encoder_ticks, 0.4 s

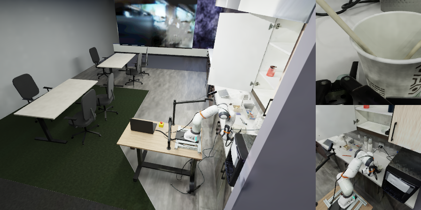R joints -14 40 16 -131 -152 114 -9, 630 -52 57, 86 -39 -32, -44 -89 -10, 81. Camera -116 -1711 1646, -20 82 -54, 97 24 0
1890,2503,2234,562,316,3340,1940,81

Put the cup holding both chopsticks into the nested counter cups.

1891,2320,2252,485,369,3451,1906,81
